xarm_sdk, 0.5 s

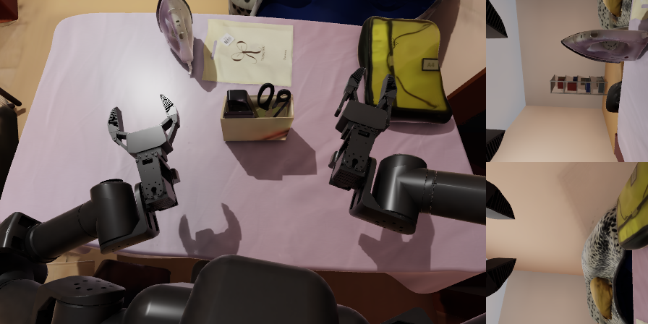R 533 -217 315, 96 -28 -8, 27 96 -8, 45. L 448 288 274, 91 41 -4, -41 91 -1, 94. Camera 149 22 852, 29 3 -96, 11 -99 0
right.set_servo_cartesian([533.1, -217.4, 314.5, -136.6, 83.7, -152.5])
right.set_gripper_position(404)
left.set_servo_cartesian([447.7, 288.0, 274.0, -166.8, 87.8, -142.3])
left.set_gripper_position(850)

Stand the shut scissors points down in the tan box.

right.set_servo_cartesian([528.2, -239.5, 324.4, -145.8, 84.1, -164.1])
right.set_gripper_position(407)
left.set_servo_cartesian([447.7, 288.0, 274.0, -168.3, 87.8, -143.9])
